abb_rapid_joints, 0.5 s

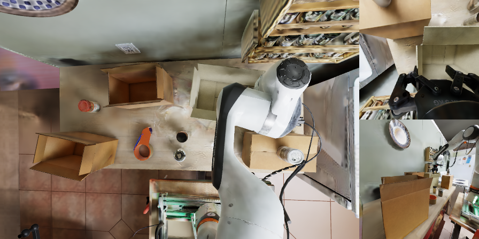R joints -3 6 -15 -116 2 121 -11, 539 -165 234, -3 1 -100, 14 99 1, 88. Camera 449 -2 1062, 1 14 -99, 0 -99 -14
MoveAbsJ [-2.7,5.5,-14.8,-116.3,2.2,120.5,-11.2], vmax, fine, tool0;
g_MoveTo 87.8;

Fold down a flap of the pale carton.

MoveAbsJ [1.8,7.6,-11.0,-123.7,2.4,133.6,-3.2], vmax, fine, tool0;
g_MoveTo 87.6;
